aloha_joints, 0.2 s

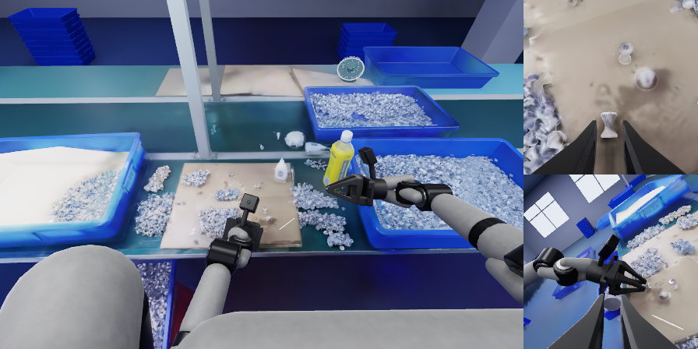R joints -21 33 -24 -62 44 9 -90, 515 -131 182, 0 100 0, 82 0 -57, 13. L joints 24 11 -14 -114 -11 39 -11, 498 81 32, 70 -26 -66, -36 -93 0, 20. Torso joints 707. Base. Camera 65 60 691, 70 -1 -71, -1 -100 1
[0.422, 0.188, -0.244, -1.991, -0.186, 0.677, -0.195, 0.23, -0.359, 0.583, -0.413, -1.087, 0.761, 0.160, -1.570, 0.14, 0.707, 0.000, 0.000, 0.000]

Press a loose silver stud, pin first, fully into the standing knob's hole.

[0.424, 0.188, -0.242, -1.991, -0.185, 0.676, -0.192, 0.23, -0.359, 0.583, -0.413, -1.087, 0.761, 0.160, -1.570, 0.00, 0.707, 0.000, 0.000, 0.000]
